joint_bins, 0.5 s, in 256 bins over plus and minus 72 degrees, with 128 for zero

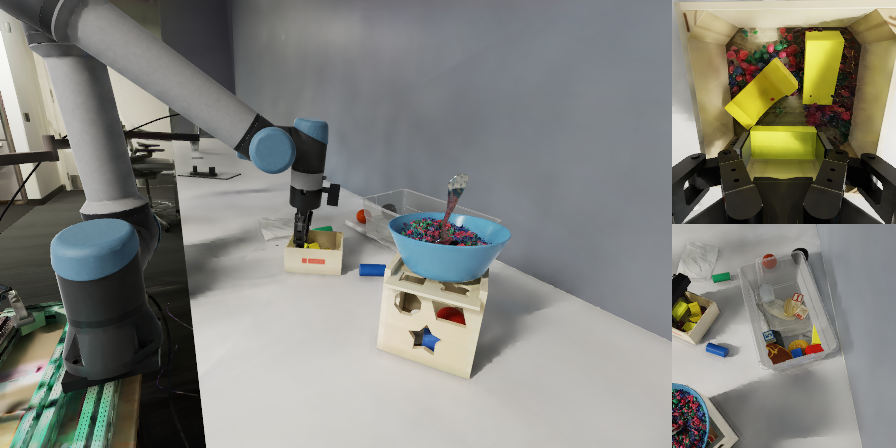R joints -189 -95 130 -122 -84 19, 394 97 42, -3 11 -99, -48 -87 -8, 55. Camera 124 -618 355, 43 85 -32, 90 -44 5

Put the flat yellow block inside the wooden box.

128 128 128 128 128 128 208
